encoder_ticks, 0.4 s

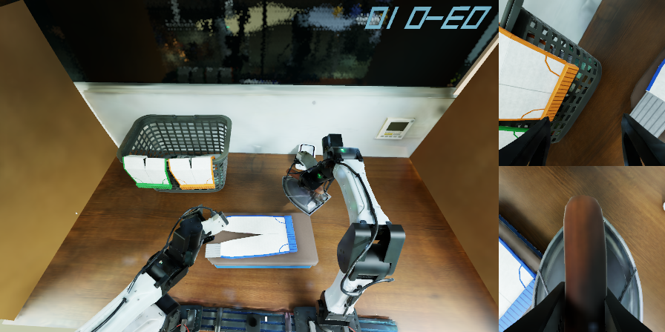R joints -3 102 99 -68 -20 -39, 406 -208 214, 32 33 -89, 66 -75 -5, 29. L joints -34 46 28 -9 -25 46, 283 147 200, 91 -9 -41, -40 -49 -77, 58. Camera -63 -19 862, 65 2 -76, 1 -100 -2
2013,3214,3172,1274,1816,1600,29,1666,2571,2367,1947,1766,2568,58

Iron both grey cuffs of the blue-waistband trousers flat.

1946,3239,3200,1313,1848,1660,0,1515,2691,2475,1849,1595,2315,58
